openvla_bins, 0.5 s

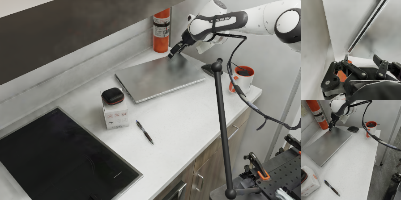R 117 -227 1455, -51 51 70, -56 42 -71, 83. Camera 812, 0 -76 -65

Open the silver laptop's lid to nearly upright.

137 121 134 129 130 130 255
